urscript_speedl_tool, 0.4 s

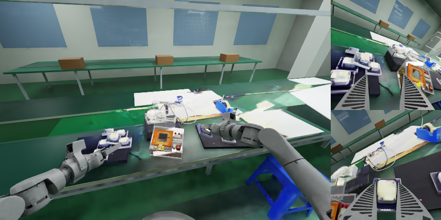R 269 520 680, -21 54 82, 92 39 -2, 53. L -275 512 501, 27 38 88, 90 -42 -10, 88. Base. Camera 685, 0 50 87, 100 -1 0

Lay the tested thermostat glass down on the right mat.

speedl(in_tool([0.019, 0.093, 0.074, -0.42, -0.07, -0.26]), a=5) # right
rq_move(156) # right
speedl(in_tool([-0.016, -0.114, -0.003, 0.41, 0.04, 0.25]), a=5) # left
rq_move(78) # left
set_base([0.000, 0.000, 0.000])
